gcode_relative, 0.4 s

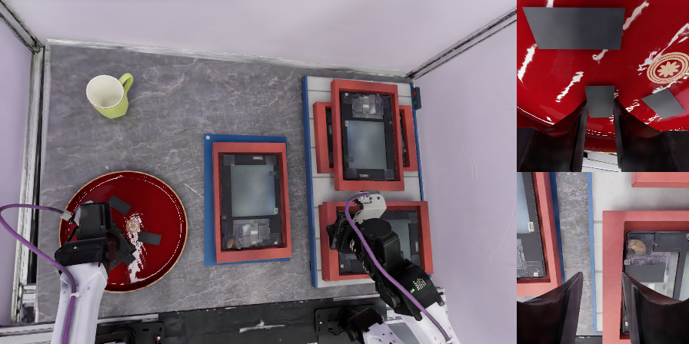R 271 -214 151, 55 1 -83, 1 -100 0, 39. L 212 312 18, 1 1 -100, 62 -78 0, 25. Camera 307 171 900, 13 -23 -96, -1 -97 23

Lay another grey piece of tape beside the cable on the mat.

T1 G91 G1 X-0.2 Y0.5 Z0.4 A0.0 B0.0 C0.0 S39.7
T2 G91 G1 X2.1 Y-6.9 Z48.7 A-1.5 B-0.6 C-0.4 S17.9
